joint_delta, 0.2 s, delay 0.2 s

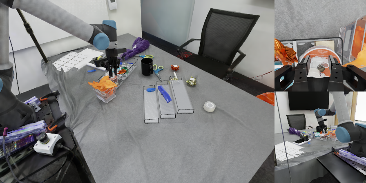R joints -187 -61 103 -120 -106 59, 553 -4 86, -23 -25 -94, -86 -40 32, 34. Camera 264 -727 611, 40 62 -67, 81 -58 -6

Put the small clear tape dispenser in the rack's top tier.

R506457462581502506466
